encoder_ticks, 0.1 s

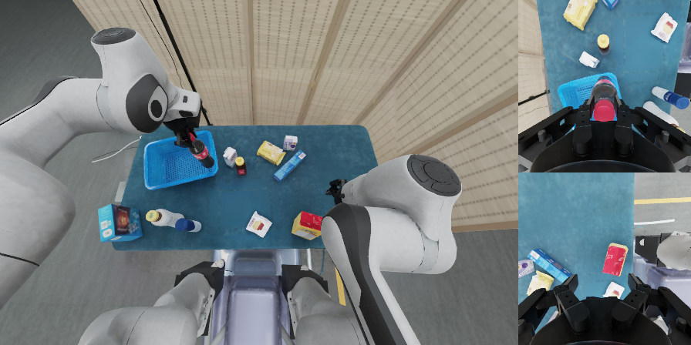R joints -1 -41 -1 -153 1 113 44, 333 -255 306, 2 2 -100, -100 1 -2, 85. L joints 2 -3 -4 -113 -1 112 41, 549 231 343, 2 -2 -100, -100 -5 -2, 34. Camera 236 -18 841, 37 0 -93, 4 -100 1
2042,1582,2037,306,2054,3333,2549,85,2073,2017,2005,759,2032,3319,2519,34

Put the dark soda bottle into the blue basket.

2042,1582,2037,306,2054,3333,2549,85,2105,2195,2034,1011,2049,3231,2589,0
